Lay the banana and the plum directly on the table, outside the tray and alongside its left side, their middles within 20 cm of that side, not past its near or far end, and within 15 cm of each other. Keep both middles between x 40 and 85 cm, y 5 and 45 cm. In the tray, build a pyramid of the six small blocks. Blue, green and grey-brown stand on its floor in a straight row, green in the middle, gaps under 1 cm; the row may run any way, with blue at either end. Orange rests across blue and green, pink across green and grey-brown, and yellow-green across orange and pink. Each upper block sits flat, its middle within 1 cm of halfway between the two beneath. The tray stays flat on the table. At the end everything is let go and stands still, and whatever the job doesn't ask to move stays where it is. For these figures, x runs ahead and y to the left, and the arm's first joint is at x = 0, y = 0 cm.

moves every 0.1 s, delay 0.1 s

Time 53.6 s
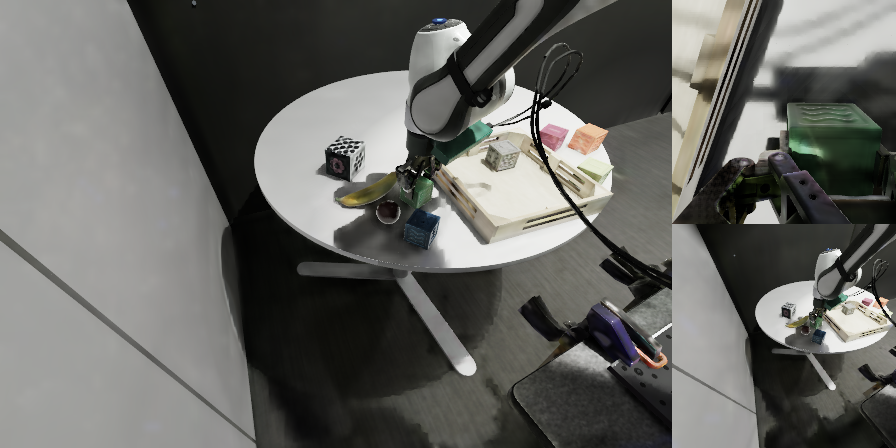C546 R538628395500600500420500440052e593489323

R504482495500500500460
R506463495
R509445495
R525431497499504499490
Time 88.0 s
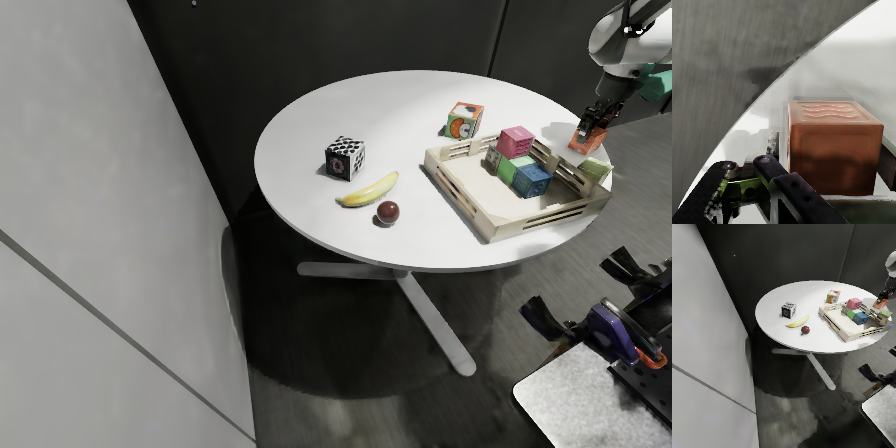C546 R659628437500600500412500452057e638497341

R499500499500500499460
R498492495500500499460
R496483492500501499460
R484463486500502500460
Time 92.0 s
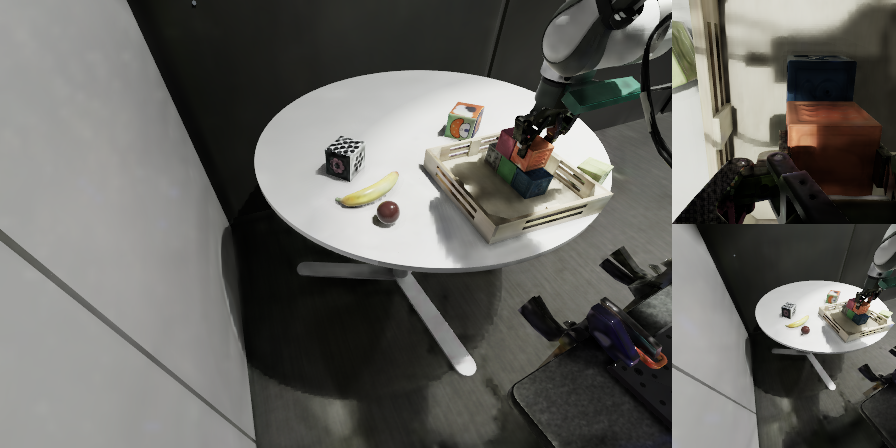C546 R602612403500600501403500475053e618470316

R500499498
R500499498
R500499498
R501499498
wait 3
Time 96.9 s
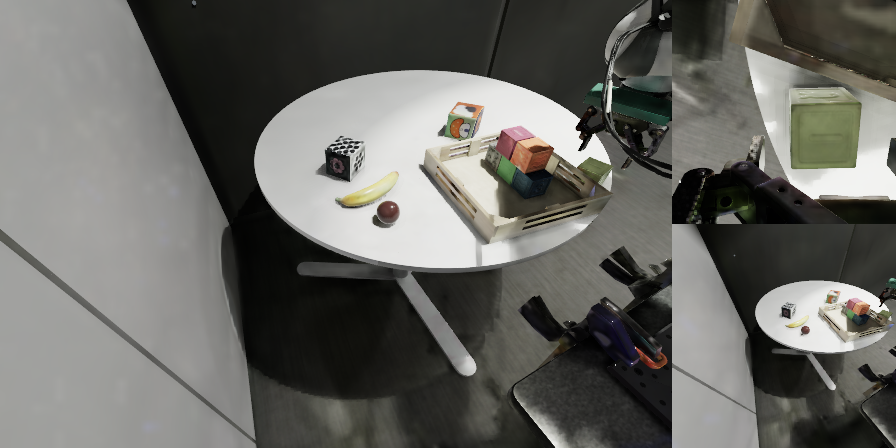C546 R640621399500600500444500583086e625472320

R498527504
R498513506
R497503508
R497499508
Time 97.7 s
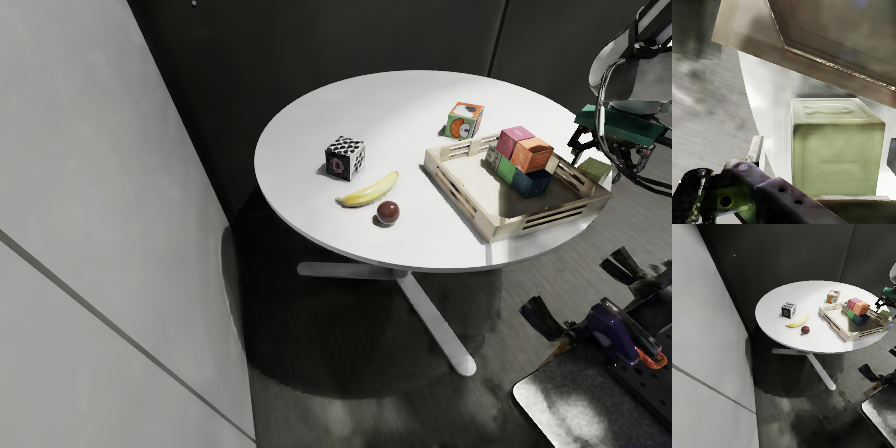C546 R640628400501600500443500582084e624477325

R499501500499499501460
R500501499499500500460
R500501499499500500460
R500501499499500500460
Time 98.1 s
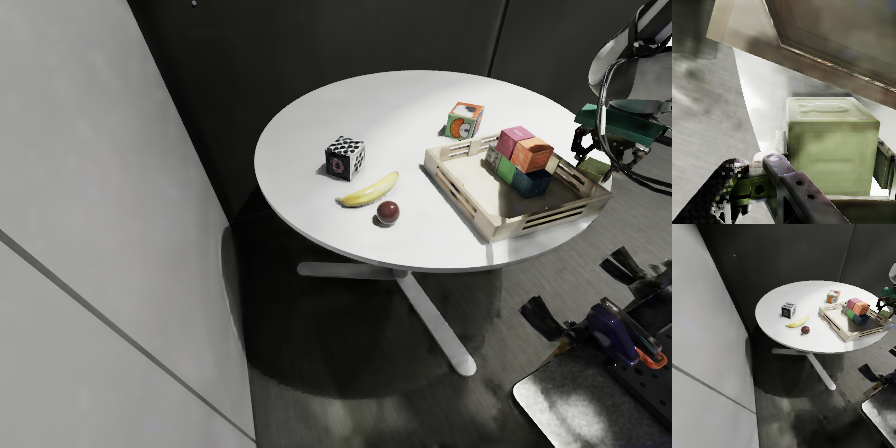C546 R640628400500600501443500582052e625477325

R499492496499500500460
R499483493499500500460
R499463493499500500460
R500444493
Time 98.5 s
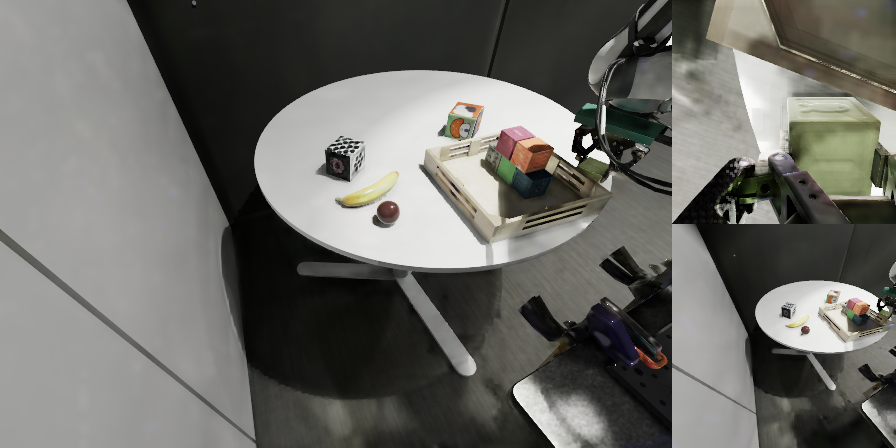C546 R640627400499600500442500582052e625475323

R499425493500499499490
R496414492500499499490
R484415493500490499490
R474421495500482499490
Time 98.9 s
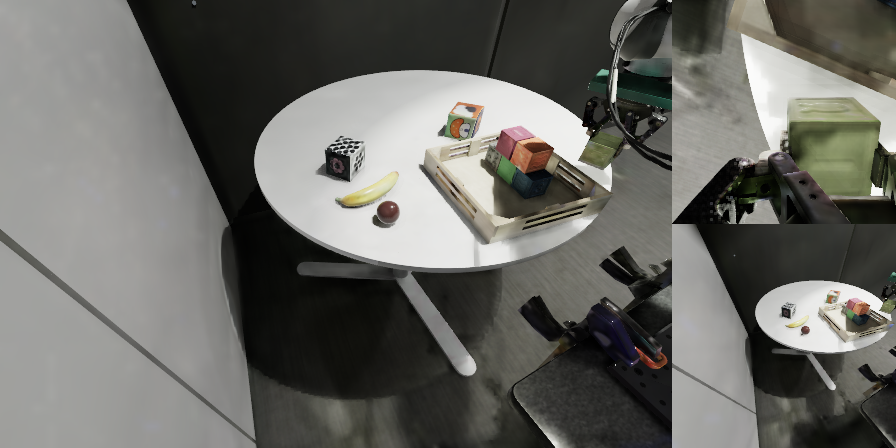C546 R639606402499600500438500578052e626468313

R461441498500470499490
R452459503500460499490
R445478507500451499490
R442491510500447498490
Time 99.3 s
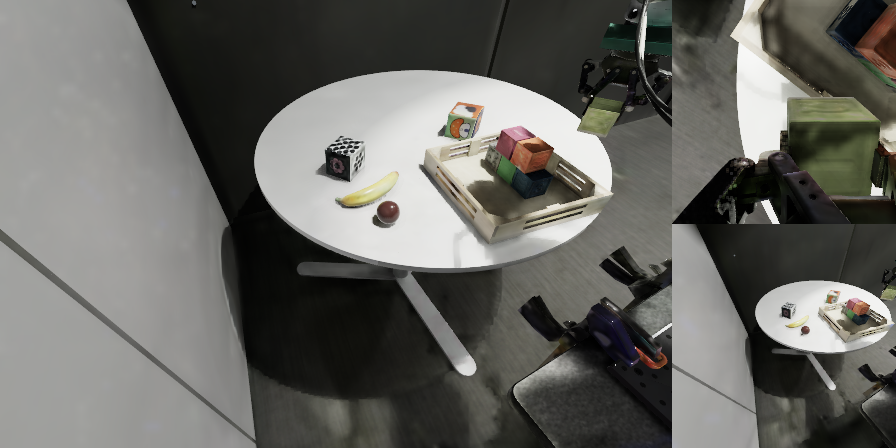C546 R625591404498600500414498551052e626463304

R443497512500446498490
R446500513500447497490
R454509516500454497490
R461516517500460497490
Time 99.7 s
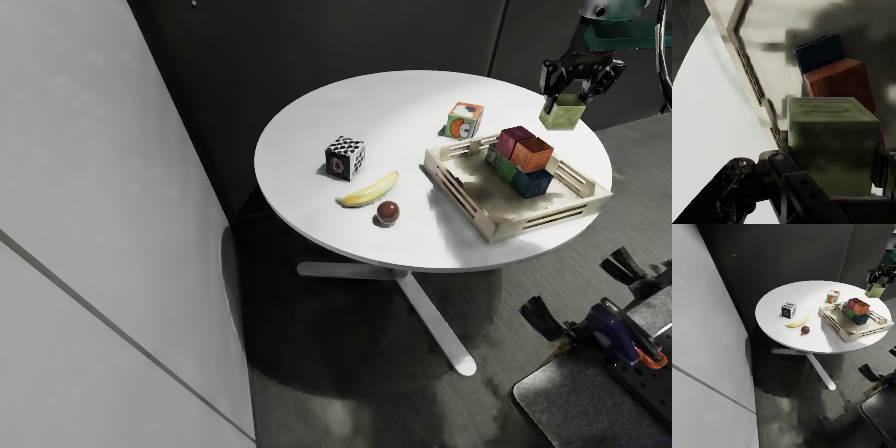C546 R606590407497600500400497500052e623464306

R476524513500472497490
R488528508500482497490
R498522505501491497490
R501515505502495497490
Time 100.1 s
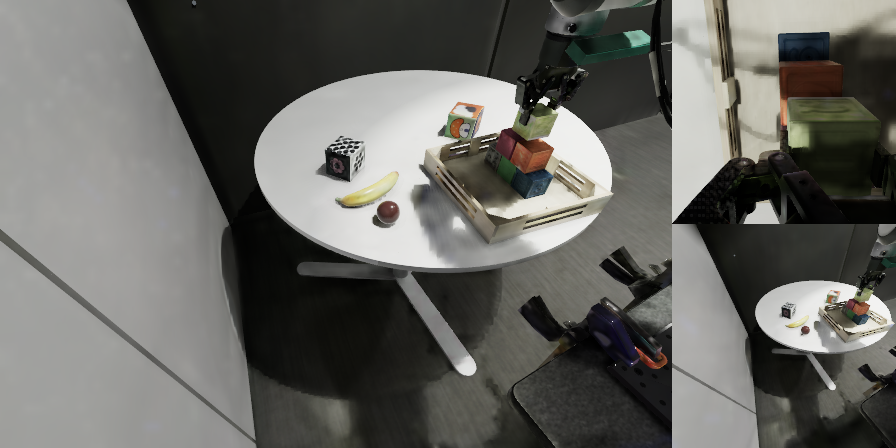C546 R600597408498600497403498477052e619467311

R502506505503498498490
R501501505503498498490
R501499505503499498490
R501498505503499498490
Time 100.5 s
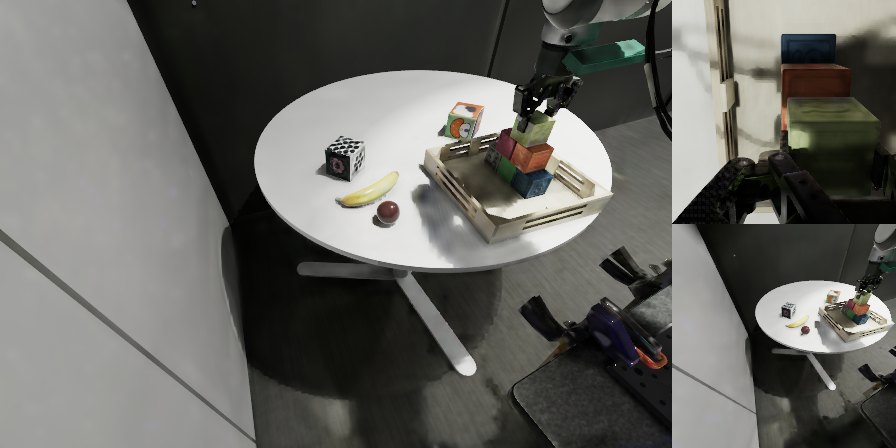C546 R600599408499600497403498476052e619469313

R501499505503499498490
R501499505503499498490
R501499504503499498490
hold
hold
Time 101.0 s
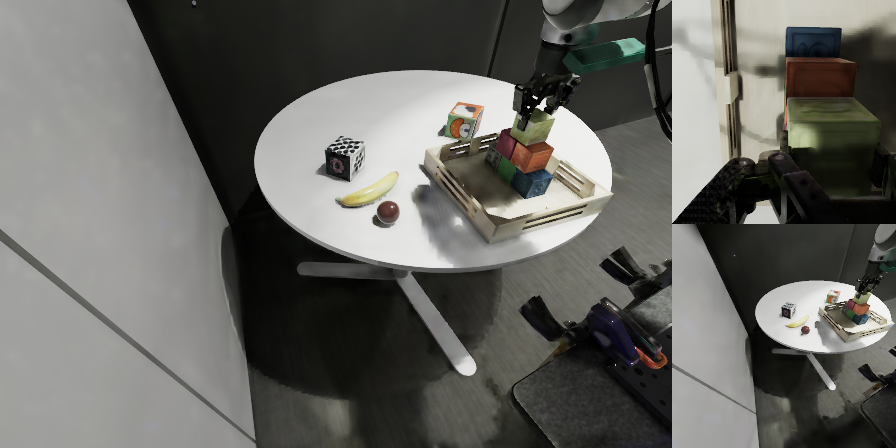C546 R600599410500600499404500474052e619469313

hold
R501501498
R502501498
R502501498
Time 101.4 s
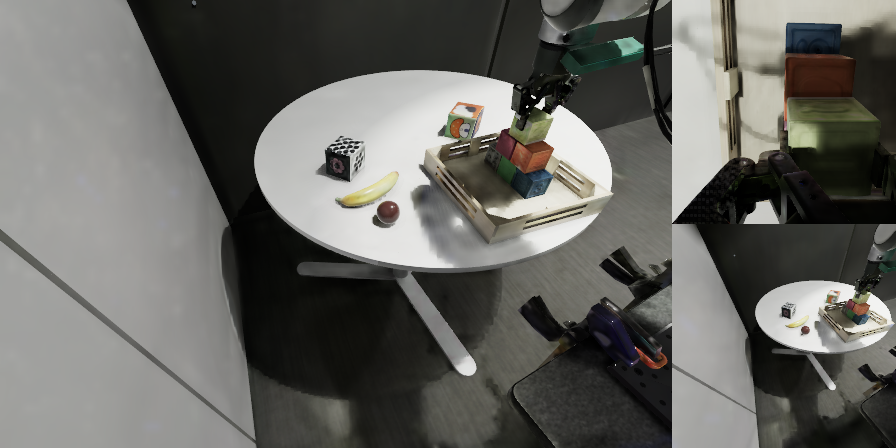C546 R600599410500600500403500474052e618469313

R502501498
R501500498
hold
hold
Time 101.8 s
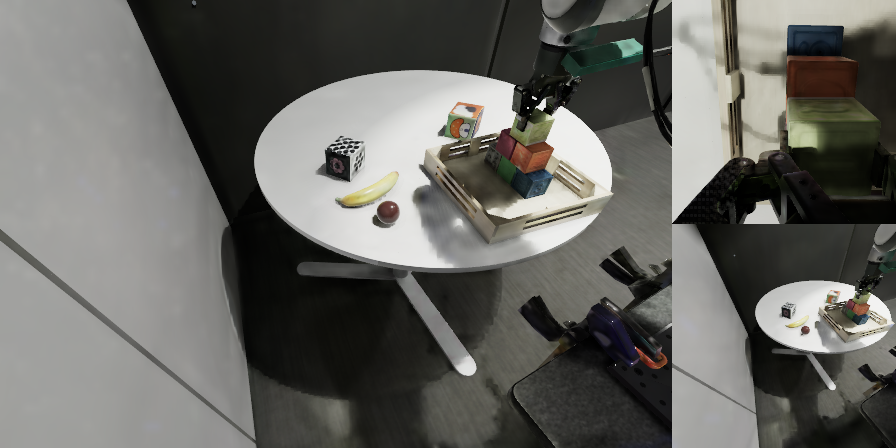C546 R600599410501600500403501475052e618469313

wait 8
R500499499500500501534
R500499499500500501534
R500499499500500501534
R500500500499500500528
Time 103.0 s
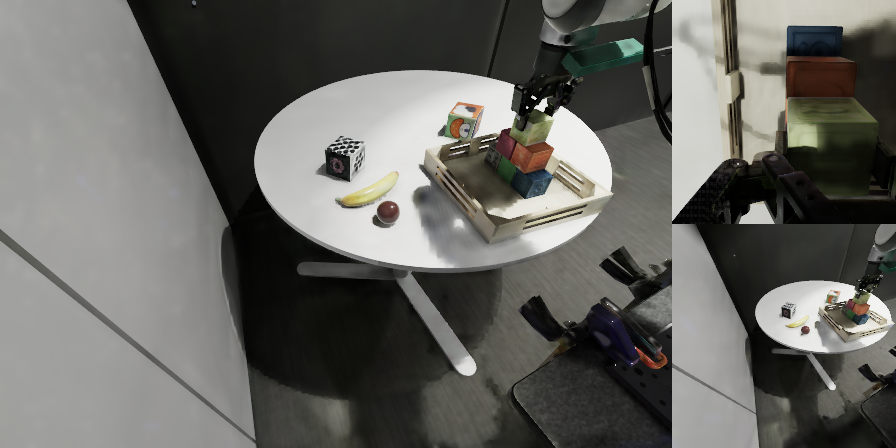C546 R600599409501600500403501475066e618468313

R500500500499500500519
R500501500499500500511
hold
hold
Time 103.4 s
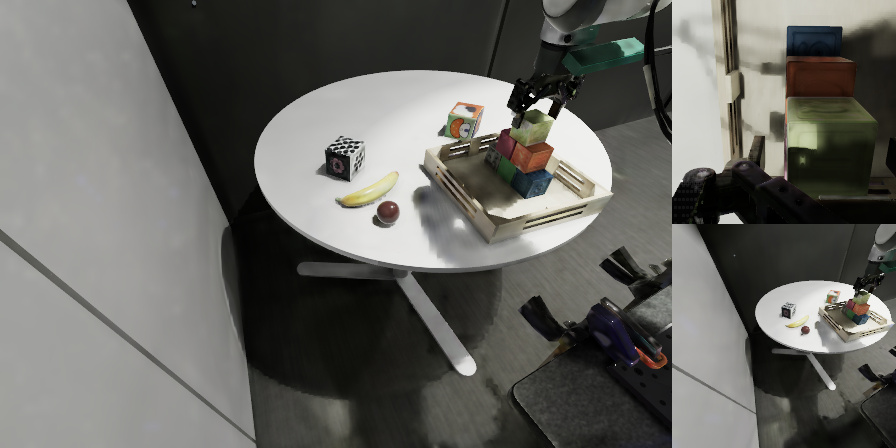C546 R600599409500600500403501475085e619468313

hold
hold
hold
hold
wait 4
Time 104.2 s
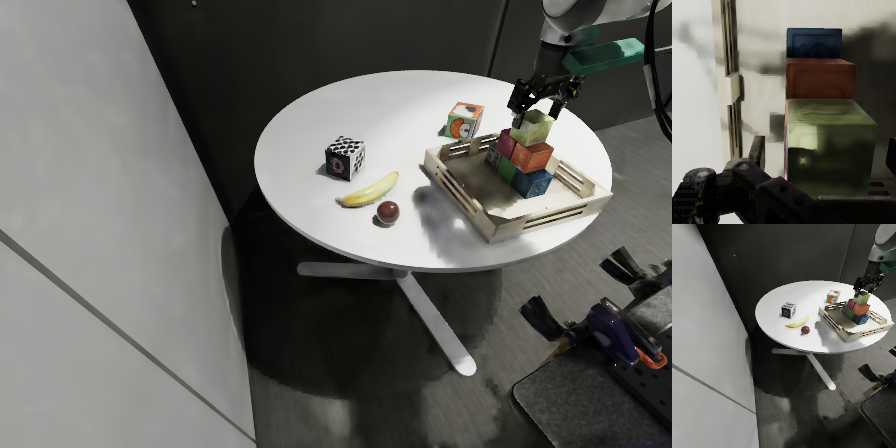C546 R600599409501600500403501475085e619468313

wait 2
R500492499
R500484497
R501466494
R503450492
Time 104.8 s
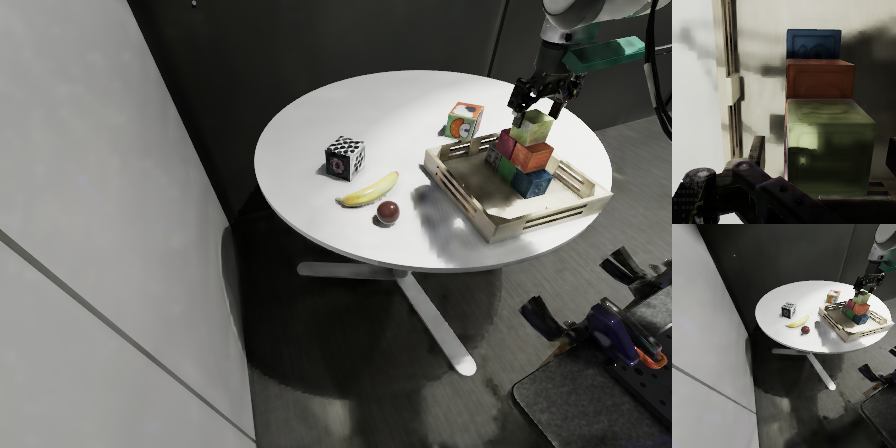C546 R600597409500600499403500475085e619467311

R508439482
R514434472
R517445466
R517459462
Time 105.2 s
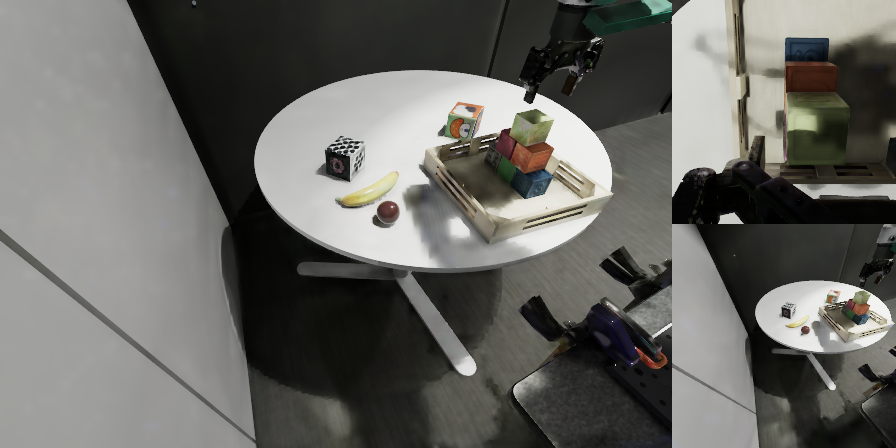C546 R602579406499600498403499475085e623462302

R513478469
R509491477
R506498485
R505501490
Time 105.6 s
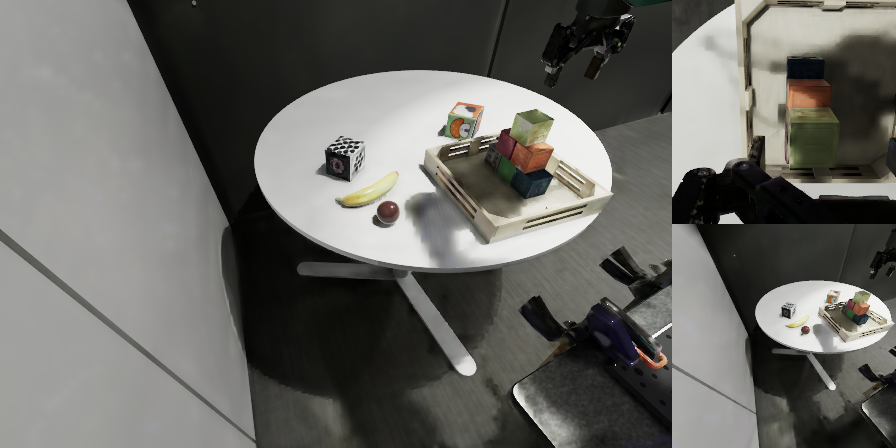C546 R604573400499600499403499474085e626459294

R504501492
R504500493
R503499495
R501498497
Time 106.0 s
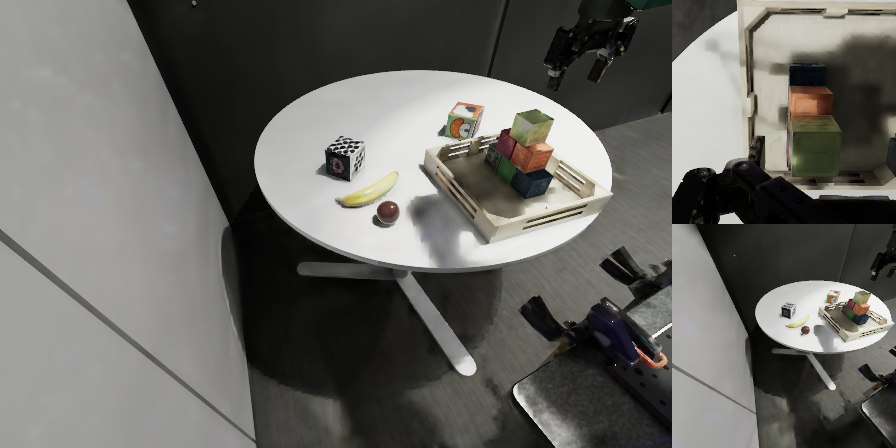C546 R605574398500600498403500475085e626459293

hold
hold
R499501502
R499502502
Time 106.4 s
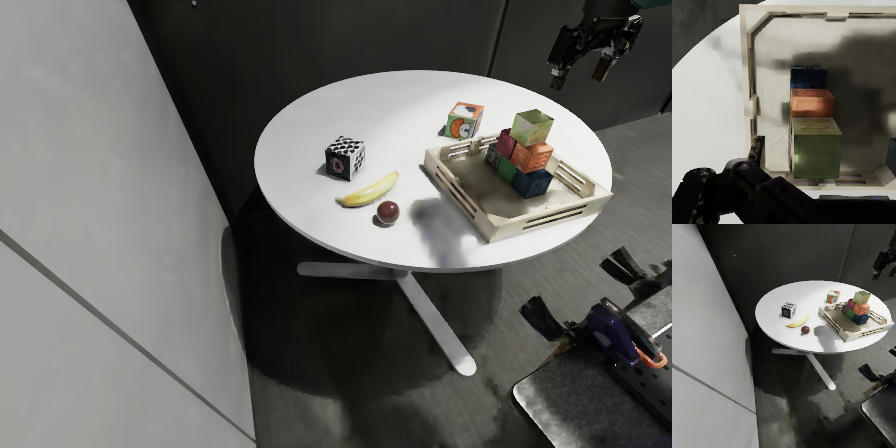C546 R606573398500600499403500475085e627458292

R499502502
R499501502
R499501502
hold
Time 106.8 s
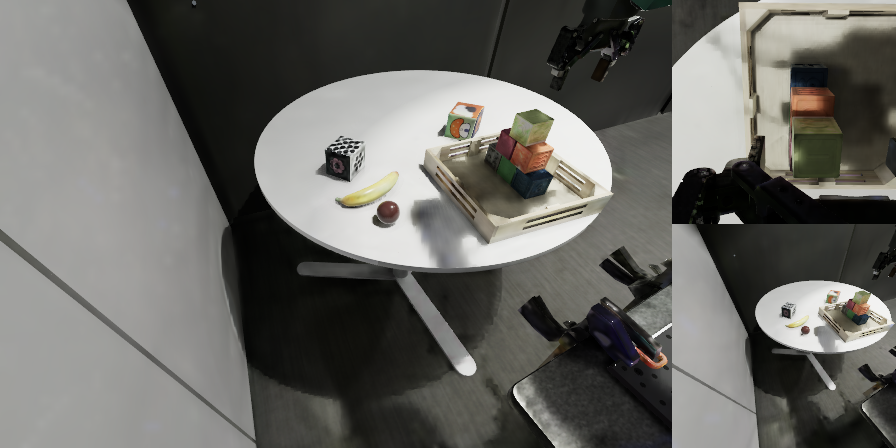C546 R605574398500600500403500475085e627458292

hold
hold
hold
hold
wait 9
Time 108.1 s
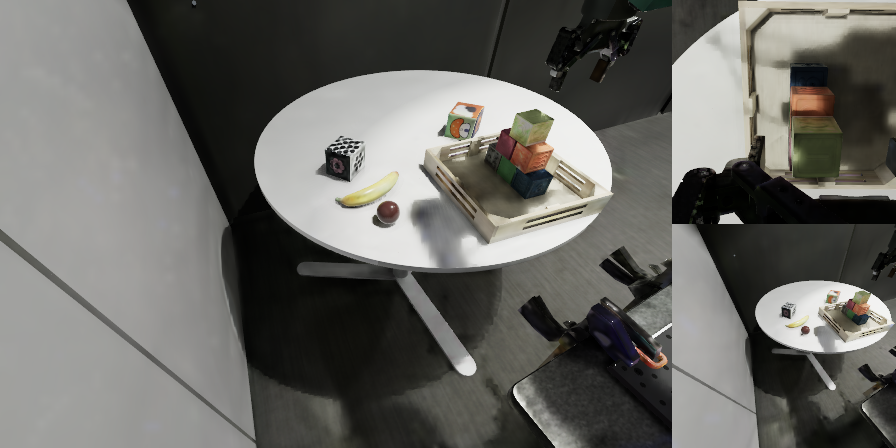C546 R605574398500600500403500475085e627458292

hold
hold
hold
hold
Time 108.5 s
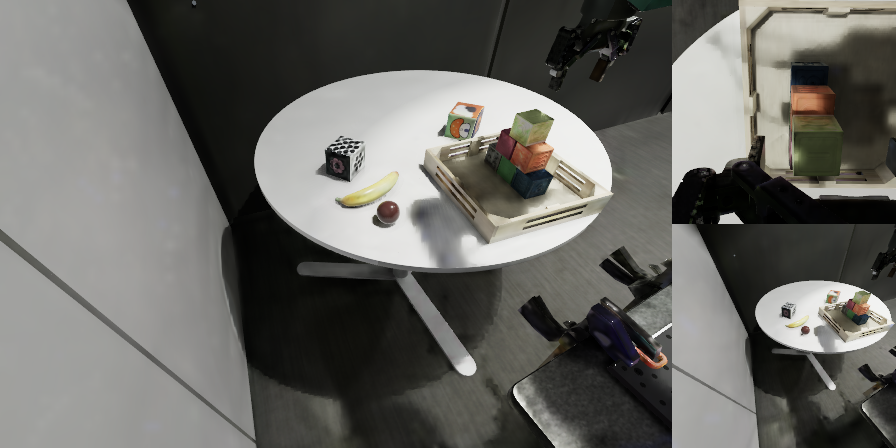C546 R605574398501600500403500475085e627458292

hold
hold
hold
hold
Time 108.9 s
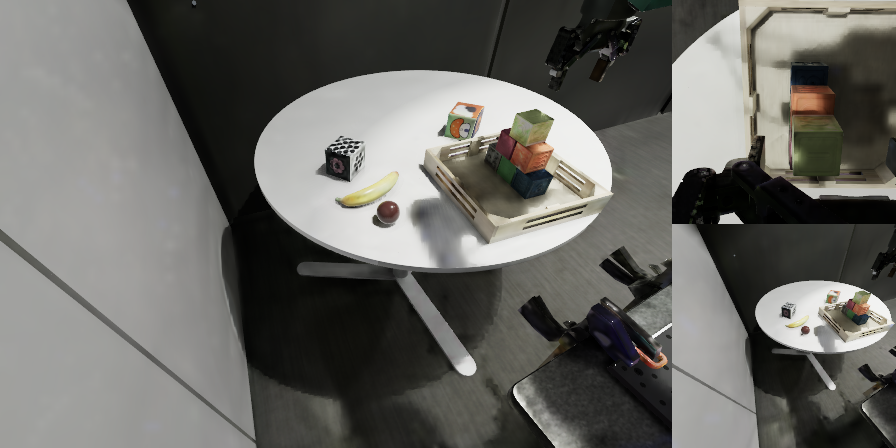C546 R605574398501600500403500475085e627458292

hold
hold
hold
hold
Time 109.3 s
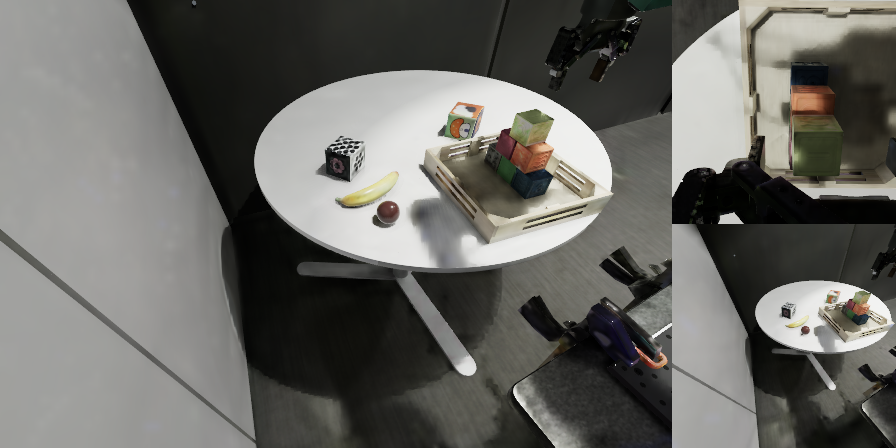C546 R605574398501600500403500475085e627458292

done
